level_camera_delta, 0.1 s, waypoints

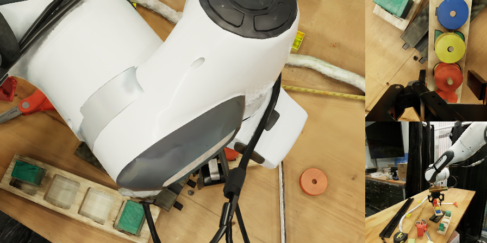R 18 628 135, -7 99 -10, -17 9 98, 54. Camera 677, 0 96 27, 100 0 0

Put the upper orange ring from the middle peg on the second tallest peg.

R502500504500501500499
